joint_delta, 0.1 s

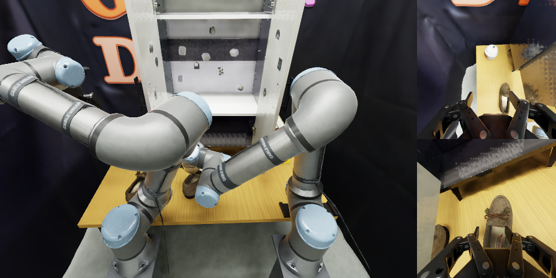R joints -11 -100 -126 -33 59 95, 359 114 103, 54 4 -84, -26 -94 -21, 67. L joints -25 -66 -103 -90 64 63, 377 527 431, 48 -3 -88, -2 -100 2, 88. Camera -342 28 791, 82 1 -57, 0 -100 0

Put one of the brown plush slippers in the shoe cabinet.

R520510460574509484479
